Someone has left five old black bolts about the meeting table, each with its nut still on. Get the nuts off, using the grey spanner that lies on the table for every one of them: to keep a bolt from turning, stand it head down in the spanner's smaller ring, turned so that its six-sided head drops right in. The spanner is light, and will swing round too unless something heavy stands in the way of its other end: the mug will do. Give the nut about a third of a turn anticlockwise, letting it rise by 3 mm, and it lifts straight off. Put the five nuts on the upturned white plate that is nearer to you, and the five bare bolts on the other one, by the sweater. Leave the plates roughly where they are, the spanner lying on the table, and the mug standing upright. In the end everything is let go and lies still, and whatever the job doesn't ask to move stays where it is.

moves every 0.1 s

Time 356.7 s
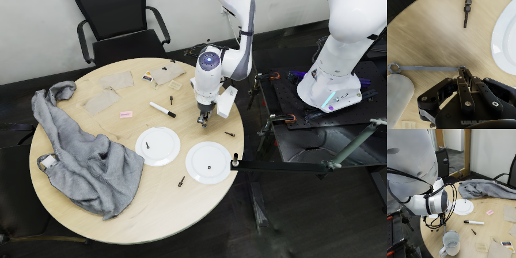C558 R513727397500600500464500407012e555570448

R500510500
R500512500
R500513500
R500513500
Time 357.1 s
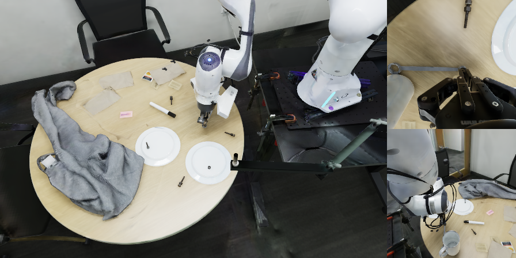C558 R514727397500600500464500407012e555570448

R499512500
R498511500
R498511500
R498510500
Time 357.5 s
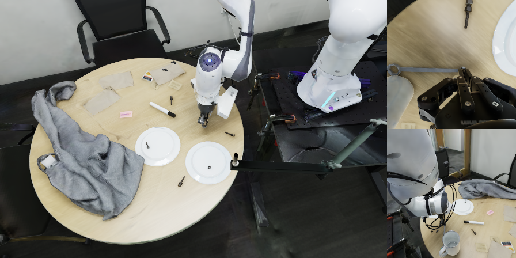C558 R514728397500600500464500407012e554571448

R498508499
R498505499
R498502499
hold
